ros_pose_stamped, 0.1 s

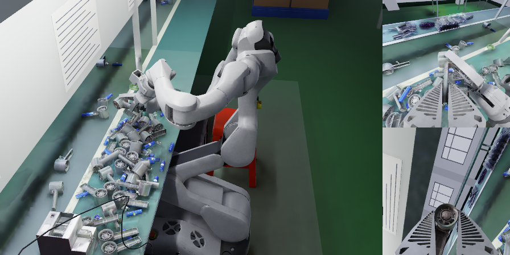R 315 -16 221, 96 24 13, 21 -31 -93, 58. L 247 41 221, 51 -36 -78, -50 -86 7, 11. Base. Camera -227 1626 1234, 11 -82 -56, -99 -13 0
right_pose: {position: {x: 0.3151, y: -0.0163, z: 0.2213}, orientation: {x: -0.583, y: 0.304, z: -0.563, w: 0.501}}
right_gripper: {position: 0.0575}
left_pose: {position: {x: 0.2469, y: 0.0414, z: 0.2211}, orientation: {x: 0.913, y: -0.235, z: 0.310, w: 0.119}}
left_gripper: {position: 0.0113}
base: {forward: 0.0000, left: 0.0000, turn_left: 0.000}

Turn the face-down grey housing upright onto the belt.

right_pose: {position: {x: 0.3170, y: -0.0184, z: 0.2225}, orientation: {x: -0.590, y: 0.298, z: -0.564, w: 0.495}}
right_gripper: {position: 0.0439}
left_pose: {position: {x: 0.2484, y: 0.0388, z: 0.2211}, orientation: {x: 0.914, y: -0.228, z: 0.310, w: 0.131}}
left_gripper: {position: 0.0000}
base: {forward: -0.0001, left: 0.0000, turn_left: 0.000}
